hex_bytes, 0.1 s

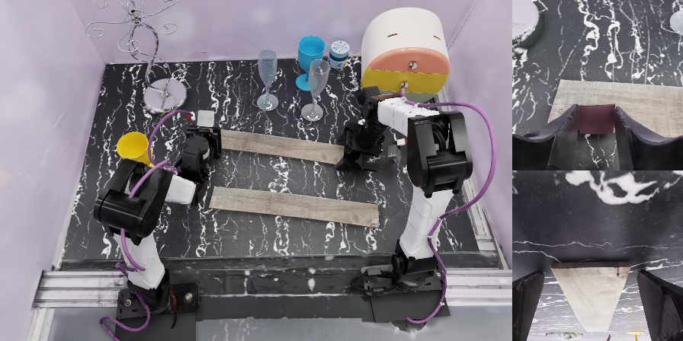R 227 950 563, -14 99 1, -18 -1 -98, 91. L -163 895 600, 5 25 97, 100 4 -6, 36. Camera 962, -3 88 47, 100 3 0

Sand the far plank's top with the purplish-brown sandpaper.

8008008008008008000007DB7FF80980D800809FFF
